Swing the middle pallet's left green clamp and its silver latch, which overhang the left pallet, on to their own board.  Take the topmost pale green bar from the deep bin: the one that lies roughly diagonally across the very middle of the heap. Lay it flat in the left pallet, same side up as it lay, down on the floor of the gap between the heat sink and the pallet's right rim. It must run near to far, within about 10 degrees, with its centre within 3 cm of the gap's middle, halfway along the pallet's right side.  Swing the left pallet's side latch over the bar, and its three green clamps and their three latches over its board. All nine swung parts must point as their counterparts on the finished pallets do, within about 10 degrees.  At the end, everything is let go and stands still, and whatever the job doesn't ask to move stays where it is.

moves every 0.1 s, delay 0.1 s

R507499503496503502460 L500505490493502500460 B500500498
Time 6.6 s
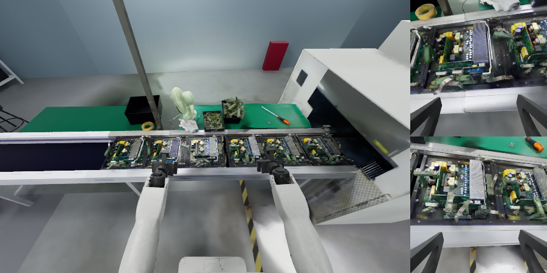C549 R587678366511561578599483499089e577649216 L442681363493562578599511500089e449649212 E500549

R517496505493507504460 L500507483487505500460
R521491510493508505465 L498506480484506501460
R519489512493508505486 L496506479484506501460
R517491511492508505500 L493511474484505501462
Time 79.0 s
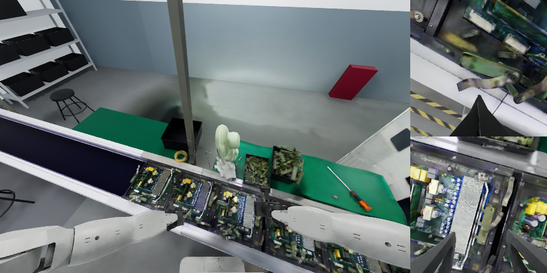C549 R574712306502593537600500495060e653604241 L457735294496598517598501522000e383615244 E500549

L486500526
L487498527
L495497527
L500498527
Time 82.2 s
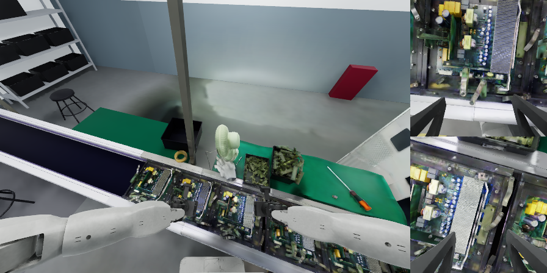C549 R574712306502593537600500495060e653604241 L475708307508593536598500479078e381609250 E500549

hold
L501498500
L501498500
hold
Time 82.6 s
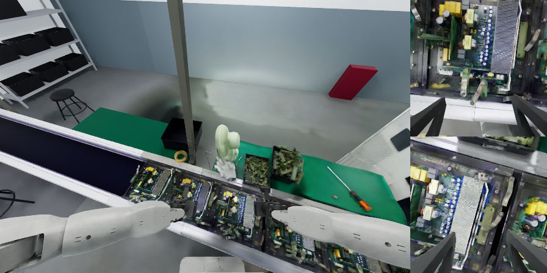C549 R574712306502593537600500495060e653604241 L475708307508593536598500479078e381609250 E500549

hold
hold
hold
hold
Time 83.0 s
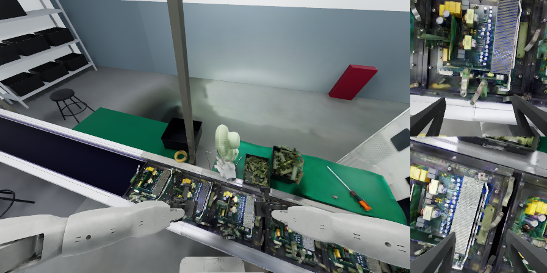C549 R574712306502593537600500495060e653604241 L475708307508593536598500479078e381609250 E500549

hold
hold
hold
hold
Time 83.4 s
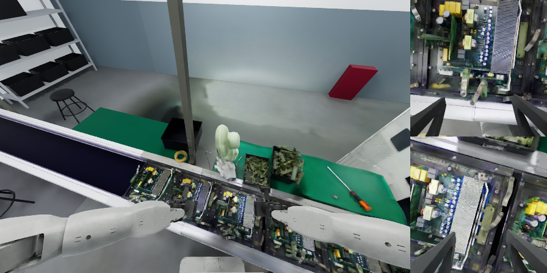C549 R574712306502593537600500495060e653604241 L475708307508593536598500479078e381609250 E500549

done
